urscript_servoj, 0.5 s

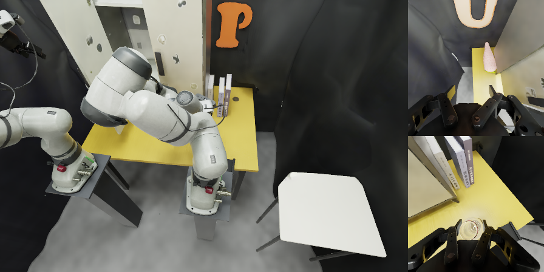R joints -69 -39 117 -159 120 172 -38, 356 -274 234, 42 -21 -88, -45 -89 0, 58. L joints 11 -51 25 -152 6 128 27, 347 541 585, 48 -2 -88, -1 -100 2, 88. Camera -384 -383 1105, 59 9 -80, 15 -99 0
servoj([-1.2012, -0.6754, 2.0450, -2.7759, 2.0879, 3.0045, -0.6664]) # right
rq_move(88) # right
servoj([0.1858, -0.8935, 0.4288, -2.6476, 0.1068, 2.2307, 0.4691]) # left
rq_move(0) # left

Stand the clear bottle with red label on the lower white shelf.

servoj([-1.0812, -0.6303, 1.9108, -2.7828, 2.0273, 2.9881, -0.7989]) # right
rq_move(89) # right
